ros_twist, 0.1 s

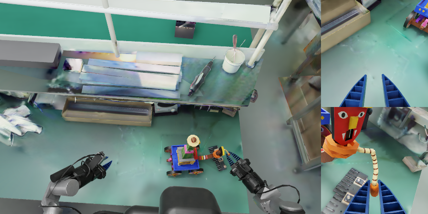R 414 -349 93, 81 48 -34, 58 -71 39, 14. L 313 317 199, 58 -46 -67, -62 -78 0, 26. Camera 57 56 1356, 45 1 -89, 6 -100 2

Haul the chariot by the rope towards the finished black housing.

right_twist: {linear: {x: 0.006, y: -0.060, z: 0.001}, angular: {x: 0.00, y: 0.00, z: 0.00}}
right_gripper: {position: 0.000}
left_twist: {linear: {x: 0.000, y: 0.000, z: 0.000}, angular: {x: 0.00, y: 0.00, z: 0.00}}
left_gripper: {position: 0.027}
